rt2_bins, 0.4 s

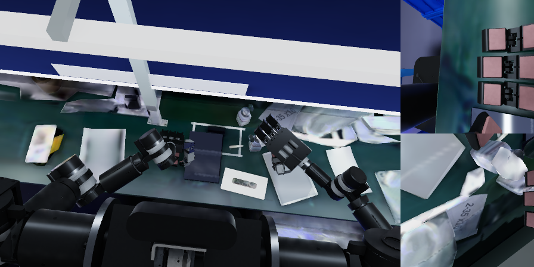R 460 -307 151, -1 73 -69, 100 6 4, 89, tips -32 88 164, 8 182 204, 2 208 181, 3 227 151. L 361 92 65, -1 -70 -71, -18 -70 69, 18, tips -19 -100 156, -38 -114 135, -43 -133 111, -40 -153 86. Camera 22 -24 1405, 34 2 -94, 11 -99 2

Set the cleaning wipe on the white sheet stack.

0 151 145 120 128 128 128 61 128 128 128 128 128 128 128 128 128 128 128 128 129 138 163 41 147 173 176 127 128 128 133 110 143 132 109 143 131 110 141
